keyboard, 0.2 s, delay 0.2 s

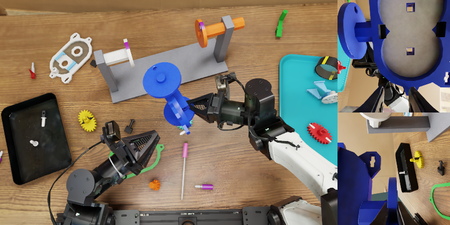R 37 704 265, -94 24 25, 23 97 -8, 8. L -53 649 163, 77 -6 63, -15 -99 8, 25. Camera 908, -2 94 33, 100 2 0

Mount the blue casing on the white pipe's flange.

R> f1 x8 L> d1 x1
